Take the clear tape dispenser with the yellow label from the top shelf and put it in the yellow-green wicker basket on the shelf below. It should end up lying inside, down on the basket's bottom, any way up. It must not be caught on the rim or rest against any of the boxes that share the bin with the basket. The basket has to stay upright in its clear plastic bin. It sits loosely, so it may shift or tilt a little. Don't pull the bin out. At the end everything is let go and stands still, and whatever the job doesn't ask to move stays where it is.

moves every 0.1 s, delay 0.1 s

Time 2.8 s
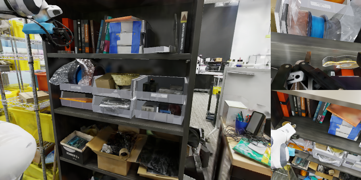C513 R391485455506574567401499511083e403465297

R487479545509499498500
R489483539508499499500
R491485536507500499500
R493486533506500499500
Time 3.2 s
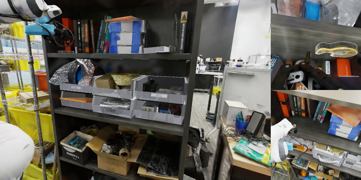C513 R388481465506568573400500509083e404464303

R493487530505500499500
R494488527505500500500
R495489523504500500500
R497490520504500500500
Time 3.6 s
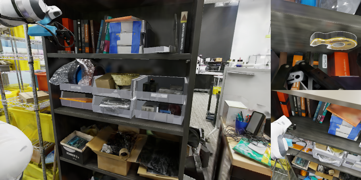C513 R385479471506565576400500508083e405463308

R497490518503500500500
R498491516503500500500
R498491516503500500500
R498491516503500500500
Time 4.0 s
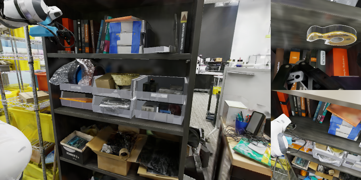C513 R384478474506563577400500508083e405463311

R499492513
R500493510
R501494508
R501494506
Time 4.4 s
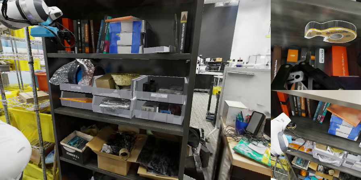C513 R384478476506562578400500507083e406463313

R501495505
R500497504
R500499502
hold
